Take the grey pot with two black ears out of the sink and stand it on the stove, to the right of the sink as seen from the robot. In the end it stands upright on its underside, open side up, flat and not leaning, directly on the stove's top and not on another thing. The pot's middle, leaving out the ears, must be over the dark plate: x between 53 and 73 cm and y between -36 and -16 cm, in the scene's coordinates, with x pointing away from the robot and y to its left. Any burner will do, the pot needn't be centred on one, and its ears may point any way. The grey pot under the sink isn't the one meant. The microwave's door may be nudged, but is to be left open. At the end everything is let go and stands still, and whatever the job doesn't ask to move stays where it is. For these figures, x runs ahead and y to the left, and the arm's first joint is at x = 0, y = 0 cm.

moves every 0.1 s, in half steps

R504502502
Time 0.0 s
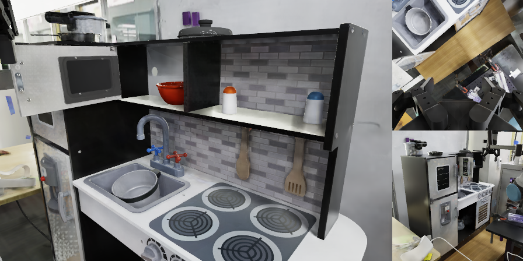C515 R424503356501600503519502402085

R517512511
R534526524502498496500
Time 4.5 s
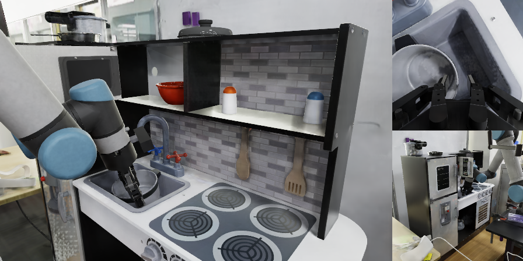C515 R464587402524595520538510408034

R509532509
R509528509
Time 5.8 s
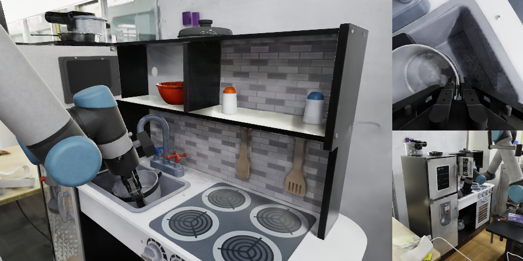C515 R465590403524595520538510408006

R511416481
R517398463
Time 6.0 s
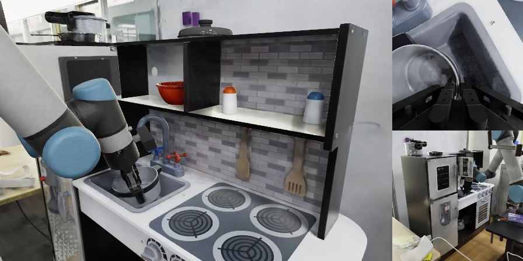C515 R466585402523595520538510408005

R520388447
R519388433
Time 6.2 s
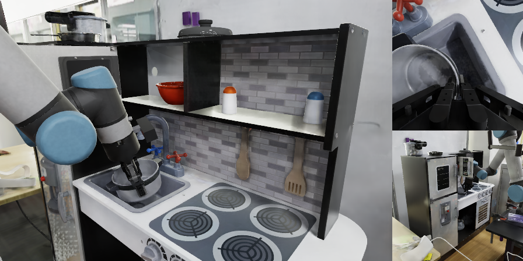C515 R467579399524595520538510408005

R519392425
R514418441
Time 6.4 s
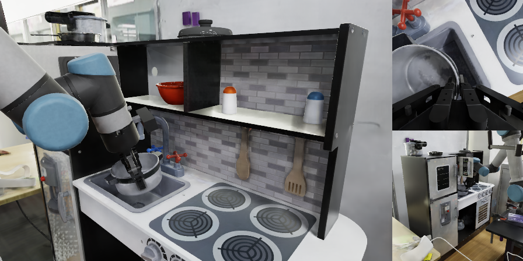C515 R468572395524595520538510408005

R511444459
R506468476
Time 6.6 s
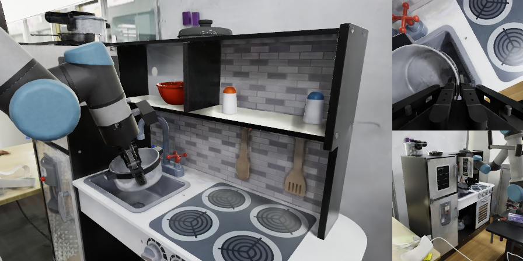C515 R469568392524595520538510408005

R503482488
R502490494
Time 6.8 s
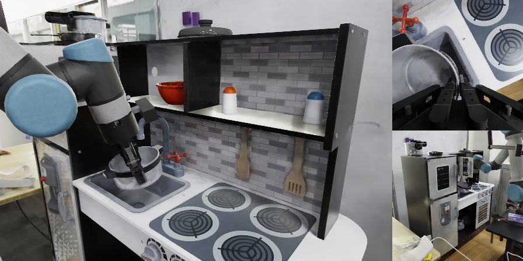C515 R469567391524595520538510408005

R502494496
hold
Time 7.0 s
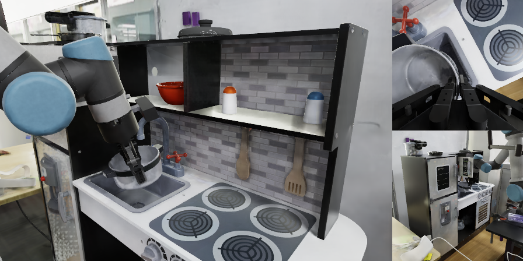C515 R469567391524595520538510408005

hold
hold
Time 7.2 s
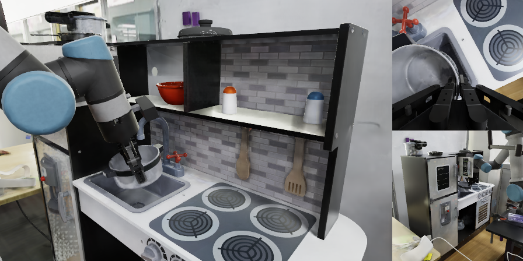C515 R469567391524595520538510408005

R500504502
R500504502
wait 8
R521500483498506502495
R575506437489522509495
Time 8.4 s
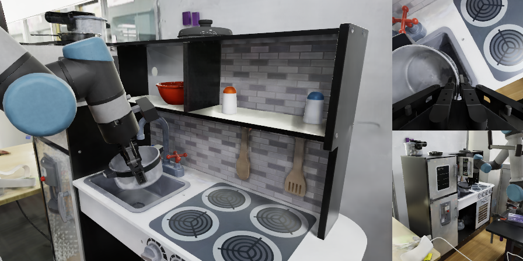C515 R470567390524595519537510408005

R635512371483542519495
R682514306476558528495
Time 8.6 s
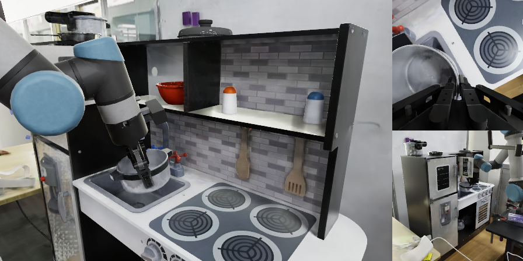C515 R476568385522596515530508405005

R654512330480550525495
R649510312480550527495
